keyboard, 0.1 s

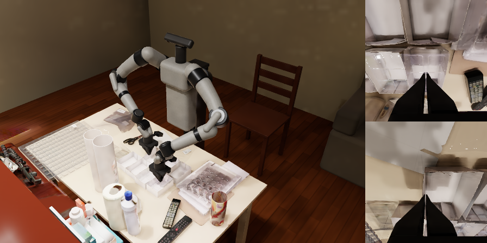R -195 1217 1450, 0 100 0, 79 0 -62, 2. L -115 1201 1215, 1 100 0, 75 -1 -66, 2. Base. Camera 1254, 0 56 83, 100 0 0

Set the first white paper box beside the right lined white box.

R> x1 L> d2 f3 x2
